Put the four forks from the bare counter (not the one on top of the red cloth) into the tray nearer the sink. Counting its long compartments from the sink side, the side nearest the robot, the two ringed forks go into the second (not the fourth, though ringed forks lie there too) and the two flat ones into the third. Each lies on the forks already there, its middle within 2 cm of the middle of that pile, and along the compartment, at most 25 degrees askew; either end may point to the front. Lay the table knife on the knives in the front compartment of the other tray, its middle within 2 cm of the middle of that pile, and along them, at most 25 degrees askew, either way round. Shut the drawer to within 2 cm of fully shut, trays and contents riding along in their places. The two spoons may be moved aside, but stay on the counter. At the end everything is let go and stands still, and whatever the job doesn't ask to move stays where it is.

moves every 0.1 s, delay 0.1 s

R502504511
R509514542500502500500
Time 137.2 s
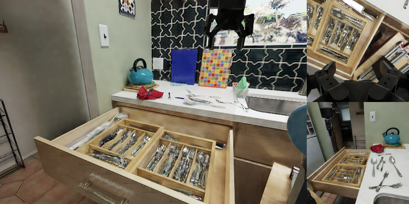C519 R559502380500600500600500502085

R525532584500505500500
R550554629500508500500
R547549614500507500500
R539539586500505500500
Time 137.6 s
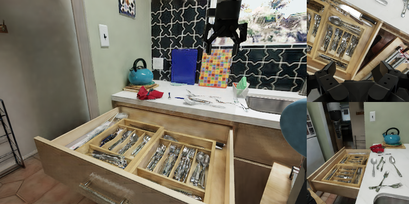C519 R566510401500600500600500498085

R563554599500506500500
R596575616500508500500
R586567599501507500500
R570553574501505500500
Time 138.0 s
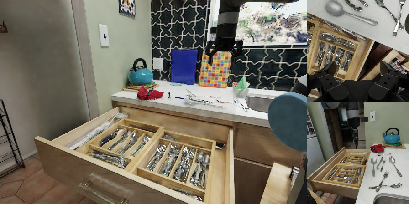C519 R581523426500600500600500493085

R591566573501506500500
R570550552500504500500
R596568558500506500500
R576553543500504500500
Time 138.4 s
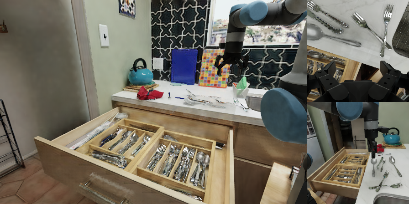C519 R598535440500600500599500489085

R586560540500505500500
R575553531500504500500
R556540521500503500500
R537527513
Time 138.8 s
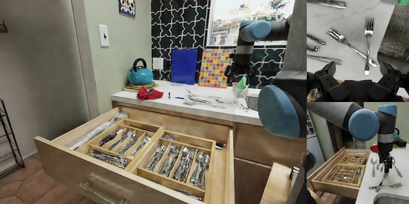C519 R617548450500600500599500485085

R521515507
R511508503
R505505501
R502503501
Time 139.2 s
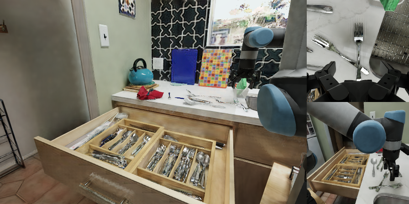C519 R624553453500600500599500484085

R500501500
hold
hold
R498499499
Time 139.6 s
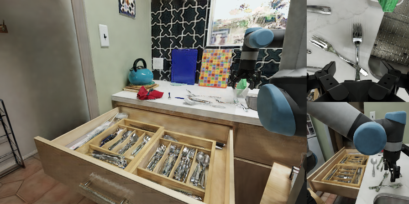C519 R624554453500600500599500484085

R498499499
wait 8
R500500499500500500460
R501500499500500500460
R501500500500500500460
hold
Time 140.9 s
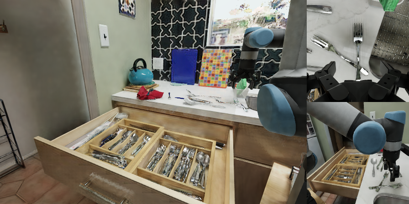C519 R624553453500600500599500484078

R501500500500500500460
R501500500500500500460
R501500500500500500471
R500500500500500500476
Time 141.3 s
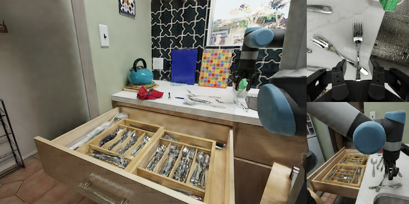C519 R624553453500600500599500484043

R500500500500500500479
R500500500500500500489
hold
hold
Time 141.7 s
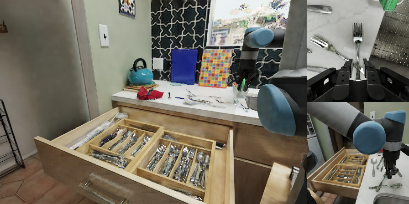C519 R624553453500600500599500484021

hold
R500513500
R500539497
R500564493
R500571491
R500557492
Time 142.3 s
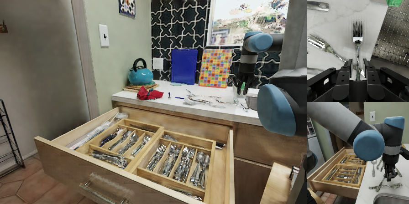C519 R624560452500600500599500484021

R500539494
R500522497
R500512499
R500507500
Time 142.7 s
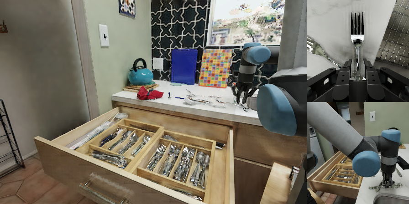C519 R624571450500600500599500484021

R500504500
R500503501
hold
hold
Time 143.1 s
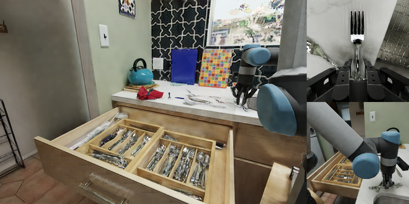C519 R624573450500600500599500484021

hold
hold
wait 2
R500499500500500500479
R500498500500500500479
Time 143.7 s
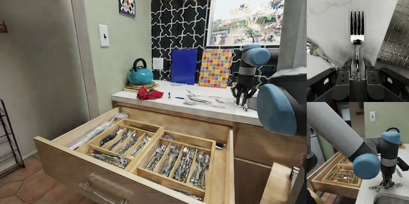C519 R624573450500600500599500484021

R500498500500500500479
hold
R500498500500500500486
R500499500500500500494
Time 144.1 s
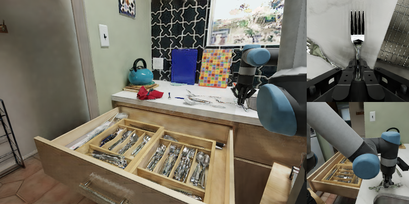C519 R624573450500600500599500484006

R500499500500500500494
R500481501500500500494
R500448501
R500431500
R500439500
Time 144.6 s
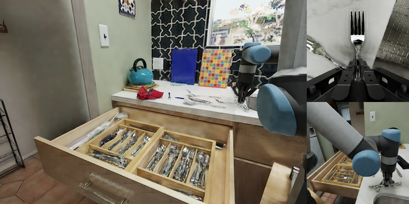C519 R624566450500600500599500484006

R500456499
R500475499
R500488499
R500494500
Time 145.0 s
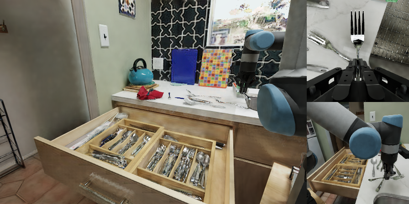C519 R624556450500600500599500484006

R500498500
hold
hold
hold
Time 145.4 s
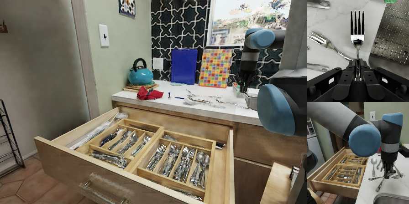C519 R624555450500600500599500484006

hold
R493501500
R474502499
R446504496
R412507489
R380510479
R398509480
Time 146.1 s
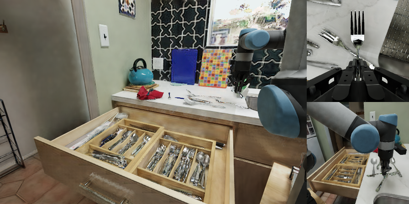C519 R613556449500600500599500484006

R380510467
R366511451
R390509457
R376510439
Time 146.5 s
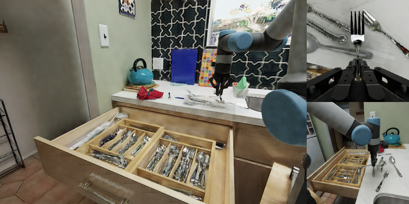C519 R580558441500600500599500484006

R410508452
R397509434
R390511416
R411509429
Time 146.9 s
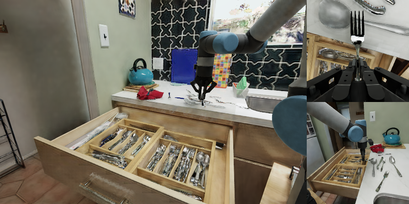C519 R558560430500600500599500484006

R408510415
R414510408
R420510403
R431509408
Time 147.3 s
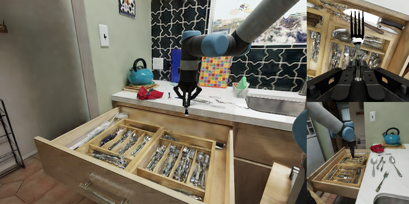C519 R536562410500600500599500484006

R449507426
R468505449
R482503470
R491502484
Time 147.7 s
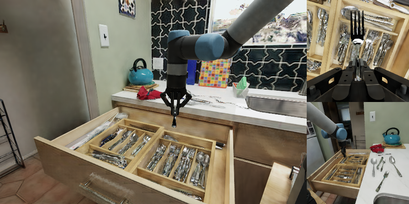C519 R521564391500600500599500484006

R496501492
R498501496
R499501497
hold
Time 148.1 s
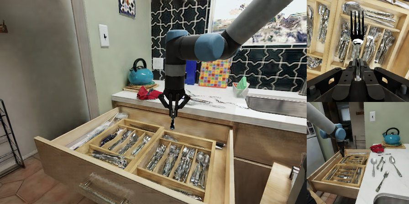C519 R520564389500600500599500484006

hold
hold
hold
hold
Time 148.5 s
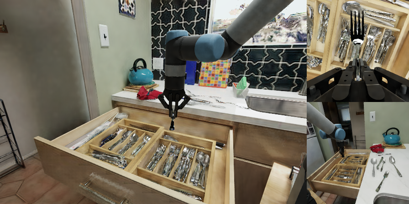C519 R520564388500600500599500484006

hold
R499507503
R496526507500502500494
R493554511500504500494
R492585513500507500494
R494610511500509499494
R499626506499510499494
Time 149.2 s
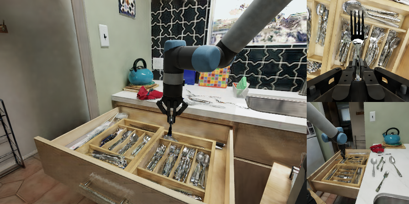C519 R518577391499600501598501480006

R501601502499508499494
R506599496499508500494
R509588492499507500494
R510573491500506500494
